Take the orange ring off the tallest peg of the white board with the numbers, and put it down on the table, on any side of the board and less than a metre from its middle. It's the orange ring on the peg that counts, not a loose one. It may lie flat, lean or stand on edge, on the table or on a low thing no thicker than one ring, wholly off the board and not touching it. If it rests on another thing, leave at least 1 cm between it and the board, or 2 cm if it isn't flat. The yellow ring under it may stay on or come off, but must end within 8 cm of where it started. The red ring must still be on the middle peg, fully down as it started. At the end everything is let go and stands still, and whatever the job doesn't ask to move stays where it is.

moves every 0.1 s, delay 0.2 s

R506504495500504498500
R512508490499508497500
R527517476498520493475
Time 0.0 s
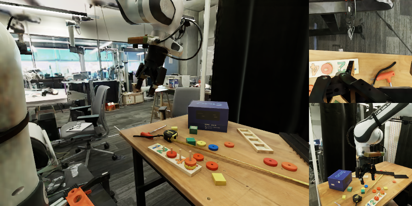C512 R489522390462592489442486580082e448414308

R541525462497530489475
R553532448496538485477
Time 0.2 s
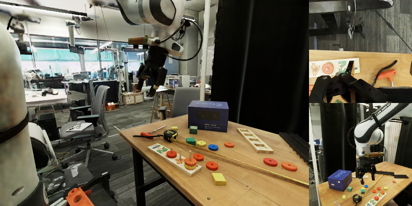C512 R492524389463593491447487584079e448414307

R557534439495543483486
R557536436495546482495
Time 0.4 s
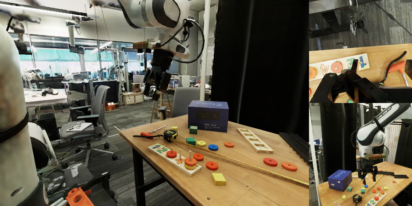C512 R500529384468594495462492592061e448414306

R555537437495547481500
R548539443495544482500
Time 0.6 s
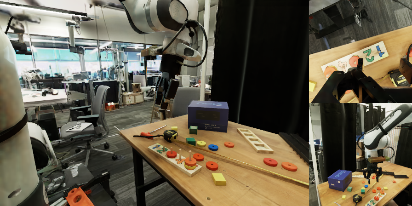C512 R509535375475597499483497598056e448414304

R542542449495542483500
R530541462496536486500
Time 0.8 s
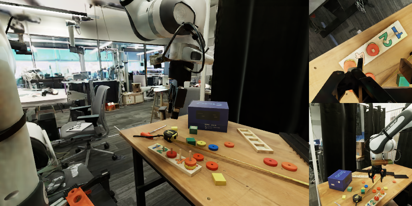C512 R518541366484599501506500600056e448414303

R522542473497530489500
R513535484498521492500
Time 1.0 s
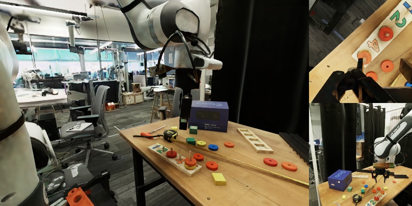C512 R524547360492600501525501597056e449414303

R508528491498515495500
R504516496499509497500
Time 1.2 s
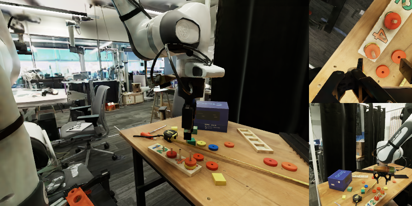C512 R526553357497600501537500593056e452414304

R503508497499505498500
R502502498499503499500
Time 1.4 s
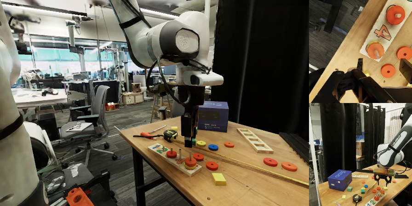C512 R527557356498600501542500591056e454415306

R502500497
R502499497
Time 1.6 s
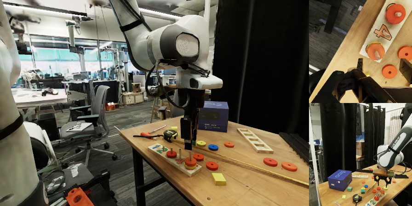C512 R527557356499600501543500590056e455415306

R502499497
R501499498
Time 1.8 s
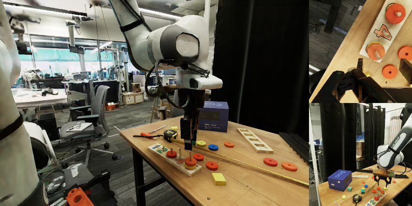C512 R527557356499600500544500590056e455415306

hold
hold
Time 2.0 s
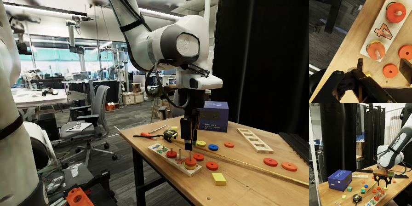C512 R527557356499600500544500590056e455415306

hold
R501506500
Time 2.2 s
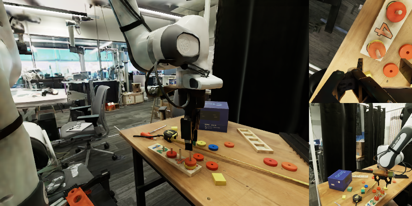C512 R527557356499600500544501590056e455415306

R501512500
R501524500
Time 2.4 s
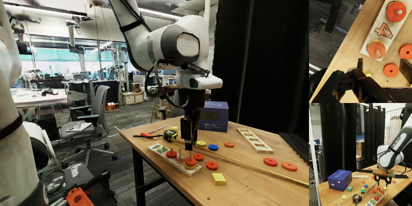C512 R527557356499600500544501590056e455415306

R501534500
R500537500
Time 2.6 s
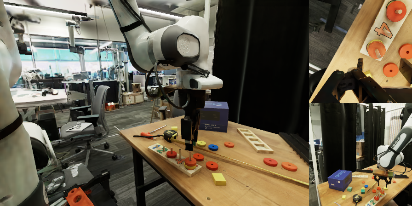C512 R528559356500600500544500590056e456416307

R500536500
R500528500
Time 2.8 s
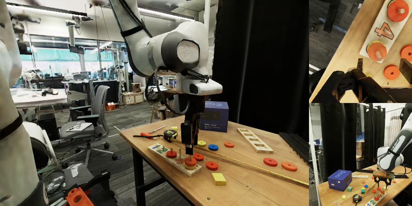C512 R527563356500600500544500590056e460417309

R501521500
R502512500
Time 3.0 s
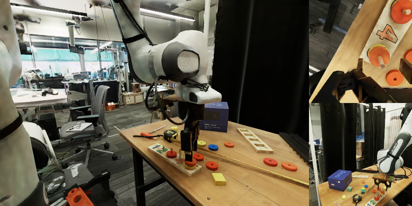C512 R527568356499600500544500590056e463418311

R503506500
R504503500
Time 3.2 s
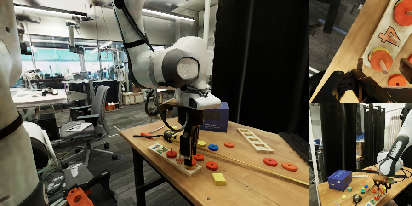C512 R527570356499600500544501590056e465418312

R504502500
R504502500
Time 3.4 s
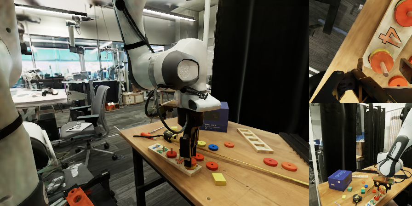C512 R527570356499600500544500590056e465419312

R503502500
R502502500
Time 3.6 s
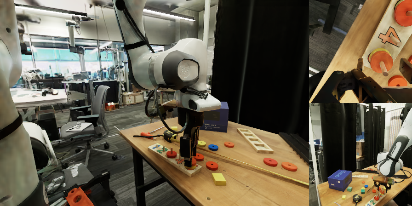C512 R527570356499600500544500590056e465419312

R501502500
hold
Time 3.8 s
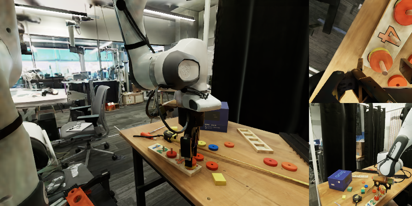C512 R527571356499600500544500590056e466419313

hold
hold
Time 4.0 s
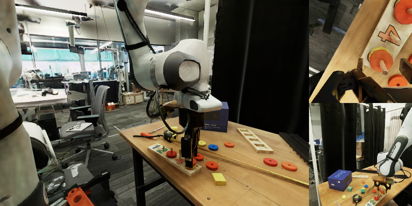C512 R528571356499600500545501590056e466419313

hold
hold
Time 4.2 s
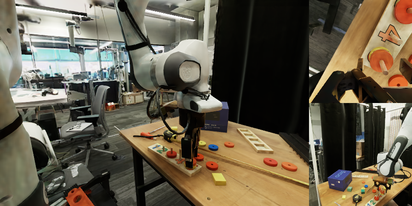C512 R528571356499600500545501589056e466419313

R499499501500499499468
R499499500500499499468
R499500500500500500472
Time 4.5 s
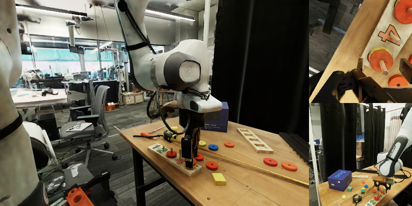C512 R528571356499600500544501590053e466419313

R499500499500500500480
R499500499500500500489
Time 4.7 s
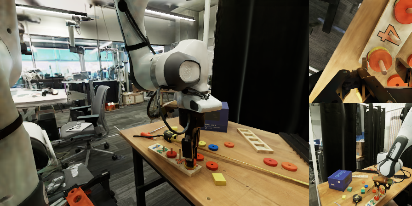C512 R528571356500600500544500590036e466419313

R499500499500500500489
R499500499500500500489
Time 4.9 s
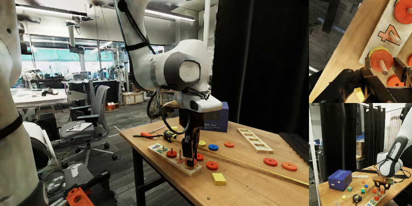C512 R528571356500600500544500590035e466419313

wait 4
R498497499
R497495498
R496488497
R495482497
R495474497
R495468497
R495465497
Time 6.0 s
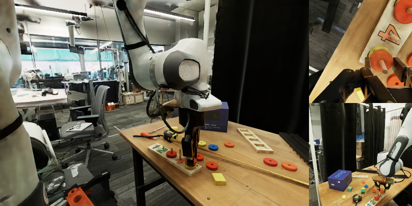C512 R528569356501600500544500590035e464418312

R494464498
R494470498
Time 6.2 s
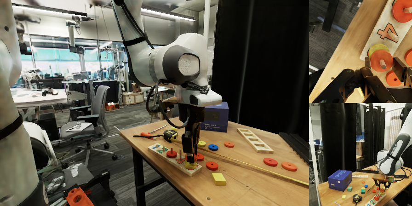C512 R528565356501600500544500590035e461417310

R493475499
R493484499
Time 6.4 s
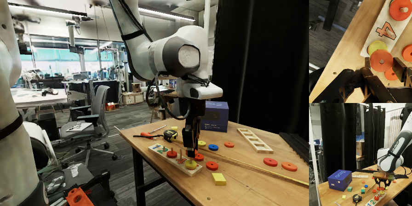C512 R528561356502600499544500590035e458416308

R493490499
R493493500
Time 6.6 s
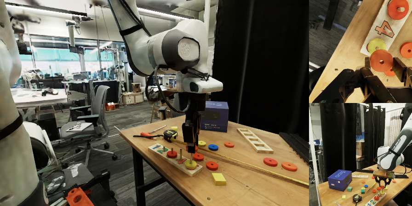C512 R528559355502600499544500590035e456415307

R493495500
R494495500
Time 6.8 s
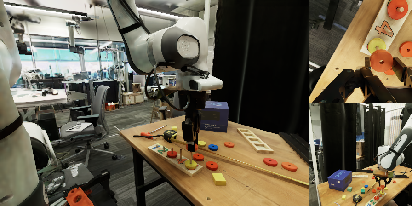C512 R528558355502600499544500590035e456415306

R495495501
R497495501
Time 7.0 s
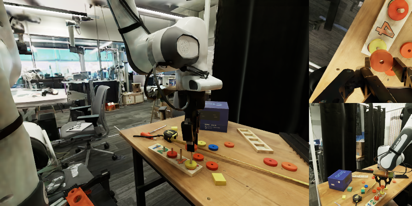C512 R527558355501600499545500589035e455415306

R498497501
hold
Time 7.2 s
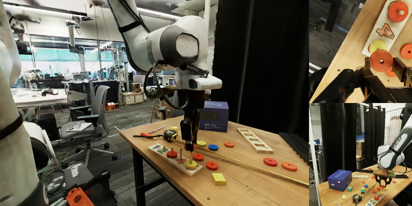C512 R527557355500600500544500590035e454415306

hold
hold
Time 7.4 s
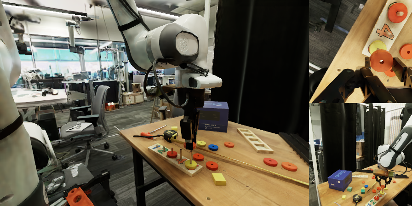C512 R527557355500600500544500590035e454415305

hold
hold
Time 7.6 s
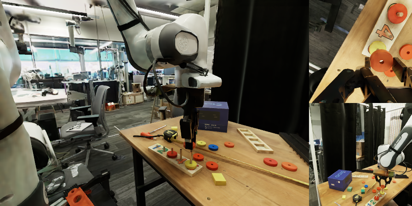C512 R526557355500600500544500590035e454415305

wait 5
R504502491
R506503482
R511512465
R515521451
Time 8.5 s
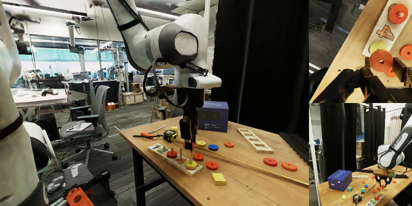C512 R526557354499600499544501590035e454415305

R516534451
R514544457
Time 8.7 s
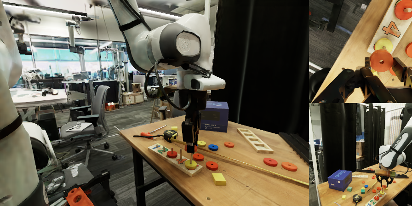C512 R528559348499600499544501590035e455415305

R510547472
R507547485
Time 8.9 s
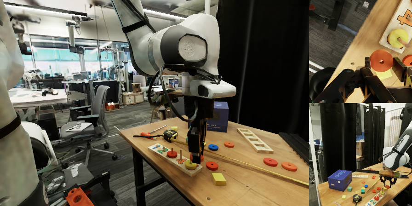C512 R530563341499600500545500589035e458416305

R506538494
R506529498
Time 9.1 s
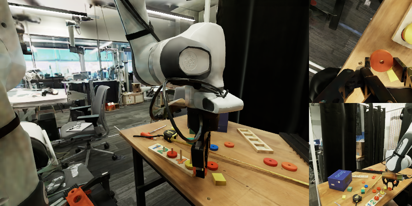C512 R530570337499600500545500589035e463417306

R508518499
R509509499
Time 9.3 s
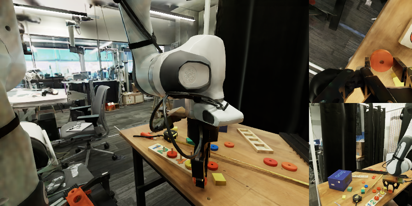C512 R529575337498600500545501589035e467419308

R510504500
R509502500
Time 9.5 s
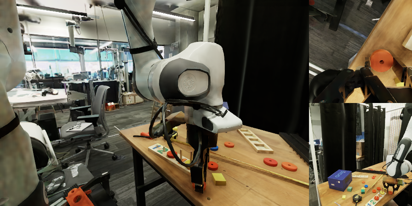C512 R529576337498600500545501589035e469419309

R509502499
R508502499
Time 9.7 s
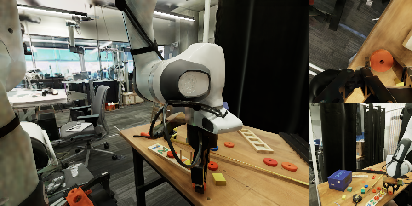C512 R529576337498600500545501590035e469419310

R507503499
R505503499
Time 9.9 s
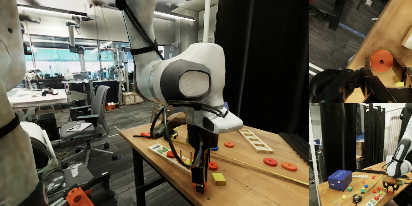C512 R530576337499600500544500590035e469420310

R503503500
hold
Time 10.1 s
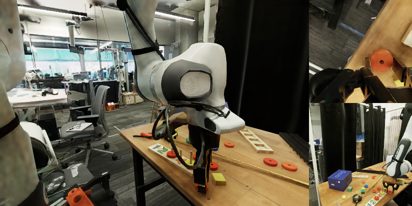C512 R531577337500600500544500590035e470420310

hold
hold
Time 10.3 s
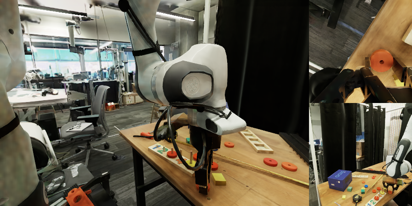C512 R532577337500600500544500590035e470420310

hold
R499500500500501500517
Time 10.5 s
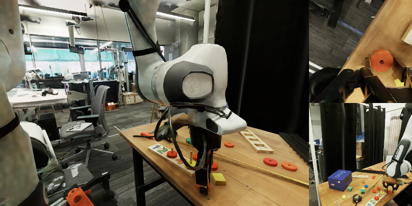C512 R532577337500600500543500590035e470420310

R499500500500501500517
R499500500500501500517
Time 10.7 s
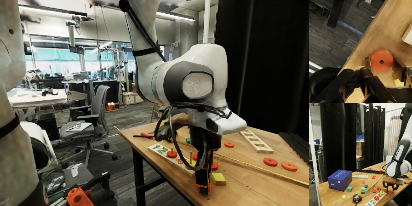C512 R532577337500600500543500590035e471420310

R499499501500501500508
R499493501
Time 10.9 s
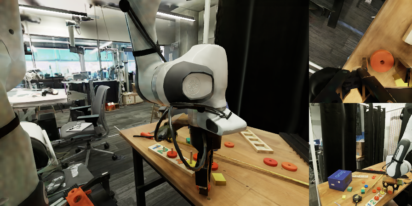C512 R532577336500600500543500590052e471420310

R500488501
R499476501
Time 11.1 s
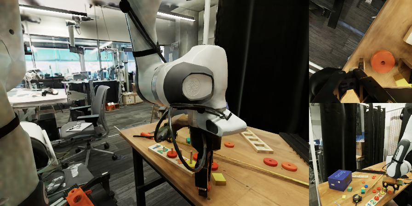C512 R532577336500600500544500590052e471420310

R499464500
R497453500
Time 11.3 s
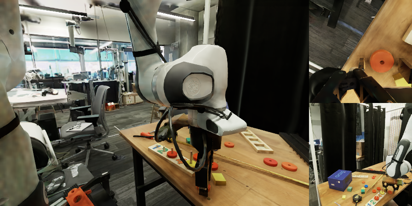C512 R532577337500600500544500590052e470420310

R495446499
R493451498
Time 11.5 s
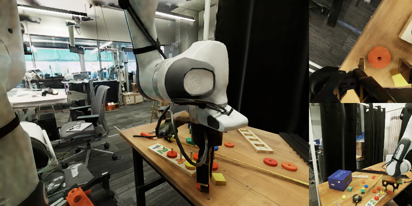C512 R533573337500600500544500590052e467418308

R492458498
R491472497
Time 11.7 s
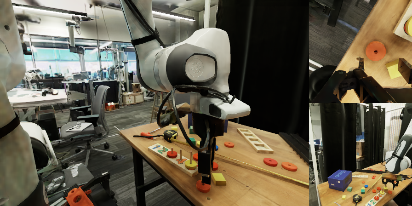C512 R534566338501600500544500590052e462417306

R490483497
R490491496
